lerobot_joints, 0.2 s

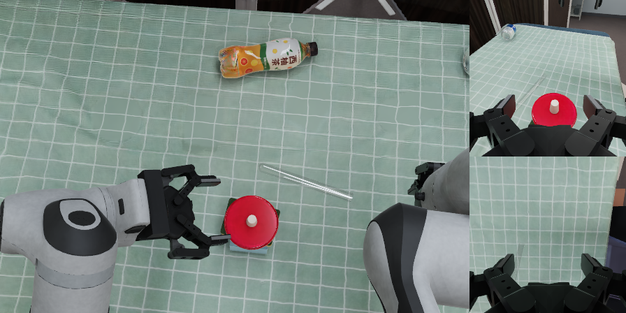R joints -6 -27 8 -151 5 124 41, 381 -236 253, 0 0 -100, -100 -4 0, 85. L joints 4 -19 -9 -163 -88 124 92, 375 66 213, 24 -83 -51, -96 -29 1, 85. Camera 217 26 1088, 27 3 -96, 11 -99 0
{"right_j1.pos": -6.1, "right_j2.pos": -27.4, "right_j3.pos": 7.9, "right_j4.pos": -151.1, "right_j5.pos": 4.7, "right_j6.pos": 123.7, "right_j7.pos": 41.4, "right_grip.pos": 100, "left_j1.pos": 3.8, "left_j2.pos": -19.2, "left_j3.pos": -8.5, "left_j4.pos": -163.2, "left_j5.pos": -87.9, "left_j6.pos": 123.9, "left_j7.pos": 91.7, "left_grip.pos": 100}

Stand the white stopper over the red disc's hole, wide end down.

{"right_j1.pos": -6.1, "right_j2.pos": -27.4, "right_j3.pos": 7.9, "right_j4.pos": -151.1, "right_j5.pos": 4.7, "right_j6.pos": 123.7, "right_j7.pos": 41.4, "right_grip.pos": 100, "left_j1.pos": 3.8, "left_j2.pos": -23.0, "left_j3.pos": -8.1, "left_j4.pos": -165.9, "left_j5.pos": -87.5, "left_j6.pos": 123.1, "left_j7.pos": 91.2, "left_grip.pos": 100}
